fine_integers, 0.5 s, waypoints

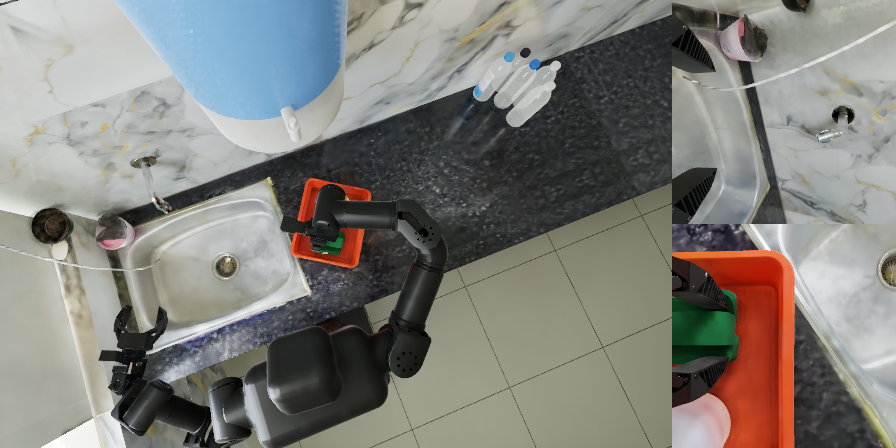R 381 -139 50, 4 7 -100, 84 -54 0, 54. L 365 435 169, 89 -38 -26, -39 -92 0, 94. Camera 209 -124 1290, 16 -7 -99, -36 -93 1
38118,-13905,5038,-27174,-14822,-1162,5385,36529,43477,16939,22696,-4575,17432,9440

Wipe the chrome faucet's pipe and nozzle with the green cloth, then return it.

38047,-13912,6235,-27193,-14808,-1247,5457,36529,43477,16939,22696,-4575,17432,9440
